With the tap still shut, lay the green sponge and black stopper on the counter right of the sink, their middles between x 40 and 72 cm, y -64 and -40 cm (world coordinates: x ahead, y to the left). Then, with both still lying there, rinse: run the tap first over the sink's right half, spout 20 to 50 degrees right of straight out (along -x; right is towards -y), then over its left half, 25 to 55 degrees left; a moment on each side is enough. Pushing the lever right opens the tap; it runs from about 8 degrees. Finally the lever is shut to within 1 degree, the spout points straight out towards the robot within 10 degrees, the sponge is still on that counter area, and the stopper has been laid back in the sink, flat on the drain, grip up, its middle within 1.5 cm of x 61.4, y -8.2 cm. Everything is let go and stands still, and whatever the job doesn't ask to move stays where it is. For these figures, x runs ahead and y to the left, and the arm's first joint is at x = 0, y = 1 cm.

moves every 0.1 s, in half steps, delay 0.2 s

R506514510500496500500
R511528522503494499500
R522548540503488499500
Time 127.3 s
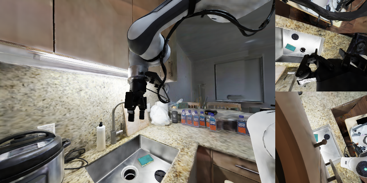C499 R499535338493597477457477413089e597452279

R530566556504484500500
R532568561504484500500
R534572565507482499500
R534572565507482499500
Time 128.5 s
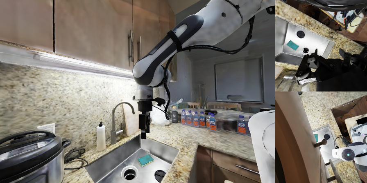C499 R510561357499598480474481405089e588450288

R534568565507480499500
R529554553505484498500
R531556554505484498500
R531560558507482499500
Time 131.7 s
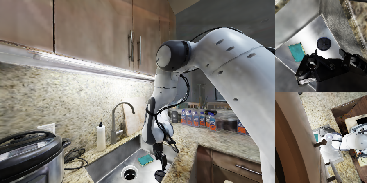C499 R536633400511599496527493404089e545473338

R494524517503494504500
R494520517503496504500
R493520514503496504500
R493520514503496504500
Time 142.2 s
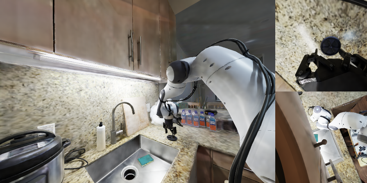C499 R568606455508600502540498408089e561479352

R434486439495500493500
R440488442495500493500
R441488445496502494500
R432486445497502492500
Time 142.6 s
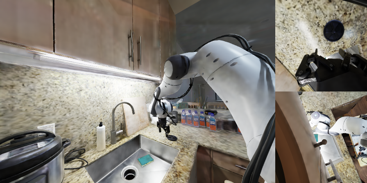C499 R555605451508600501541498409089e557476348

R446484452499502493500
R440484451499502493500
R438484450499502493500
R430484448499500493500
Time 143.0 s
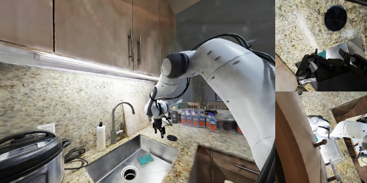C499 R543605447508600501542497409089e553475346

R448484453499500493500
R443486453499500493500
R441486452499502493500
R432486449499502493500
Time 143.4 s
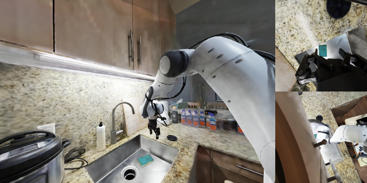C499 R532605443508600501543497410089e550475344

R449486456499502493500
R446490456499502493500
R443496457499502493500
R434502457497500492500
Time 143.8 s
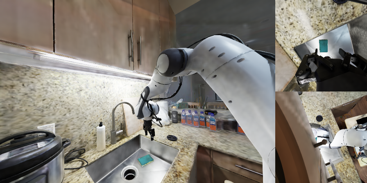C499 R520606439508600501543498410089e546475342

R451502464498500490500
R464528475498500490500
R476554485498502490500
R480578492500502491500
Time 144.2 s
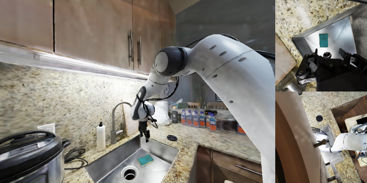C499 R511606435508600501544497410089e544476341

R487566500503502490500
R494574508503500490500
R501578512504500493500
R503586515504500493500
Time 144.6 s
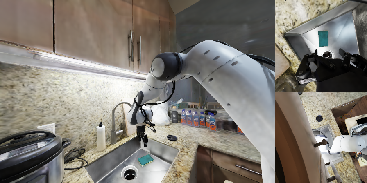C499 R508617433509600500544496410089e540481344

R504570513504500493500
R504568513503500495500
R503560515
R503554515
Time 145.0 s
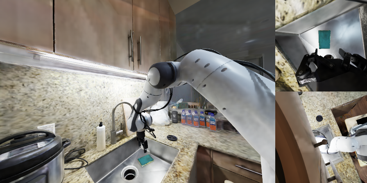C499 R509628434511599500545495411089e538488348

R504548513
R503540511
R502530510
R501524507
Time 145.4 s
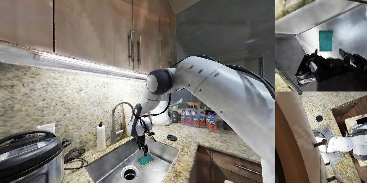C499 R509636435511599501545496411089e536494351

R501520507
R502520505
R502520505
R502522505
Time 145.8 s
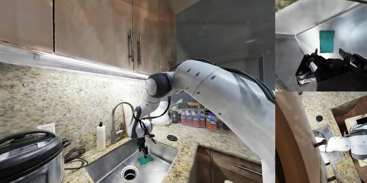C499 R509639436511599501545496411089e536496352

R503518504
R501512503
R501506503
hold
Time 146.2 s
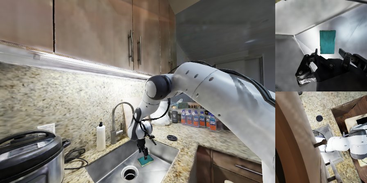C499 R509641436511599501545496411089e536498353

hold
hold
hold
hold
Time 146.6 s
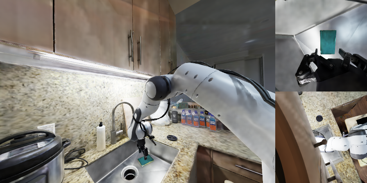C499 R509642437511599501545496411089e535498353

hold
R504512500500498496500
R507522499
R507532499
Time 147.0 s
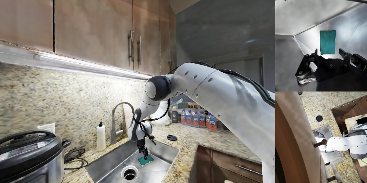C499 R509642437512599501545496411089e535499353

R507536499
R504532502
R503528504503498499500
R502520505
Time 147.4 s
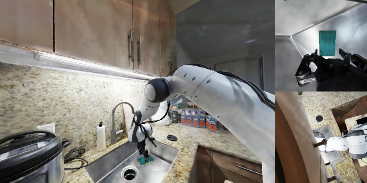C499 R510647436513599501545495411089e535501354

R502518505
R501516503
R501518503
R501512503
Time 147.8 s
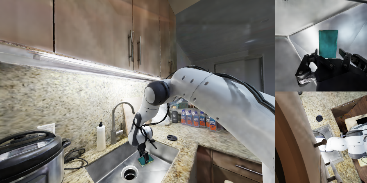C499 R510650436514599502546495411089e534504355

R500508504
R500502504
R500500504
hold
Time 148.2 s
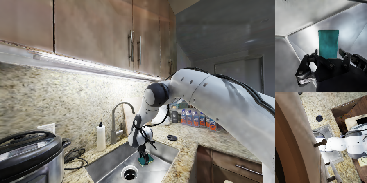C499 R510652436514599502546495411089e534505355

hold
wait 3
R500500500500500500460
R498500499498500499460
R498502499498500499460
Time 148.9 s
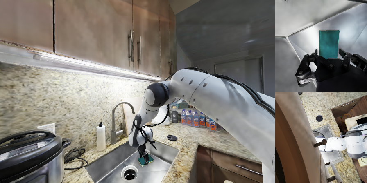C499 R511651437514599502546496411086e534506355

R498502499498500499460
R501502498498500499460
R503504495498500499460
R503502495498500499460
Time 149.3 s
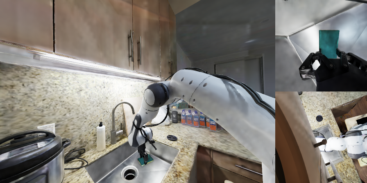C499 R510651437513599502546496411063e534506355

R503502495498500499460
R503502495
R503502495
R503502495
R503502495
R511488488
R520474479
R537442463
R551410450
R549368449500502500490
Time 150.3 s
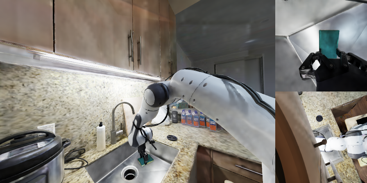C499 R511651436514599502546495411063e535503355

R542336457502504501490
R529360465
R525352465502506501490
R522350466502506501490
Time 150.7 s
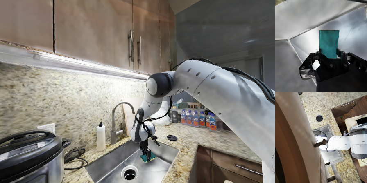C499 R517634432514599500544494410063e539490350

R524338474503508499490
R527328482503510499490
R538354506504512500490
R547388526504512502490
